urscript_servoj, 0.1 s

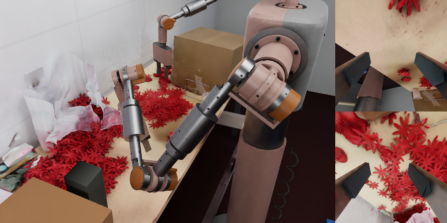R joints 2 75 -23 -64 -78 -70 -13, 590 -294 106, 0 1 -100, -86 51 0, 64. L joints -120 -73 131 -113 -53 116 -116, 395 258 97, -16 -21 -97, 82 -57 -1, 78. Camera -67 999 775, 37 -76 -53, -90 -44 0
servoj([0.0322, 1.3111, -0.4012, -1.1097, -1.3591, -1.2286, -0.2204]) # right
rq_move(46) # right
servoj([-2.0877, -1.2709, 2.2827, -1.9727, -0.9253, 2.0187, -2.0234]) # left
rq_move(1) # left

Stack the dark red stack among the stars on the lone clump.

servoj([0.0374, 1.2985, -0.4038, -1.0987, -1.3493, -1.2332, -0.2433]) # right
rq_move(47) # right
rq_move(0) # left
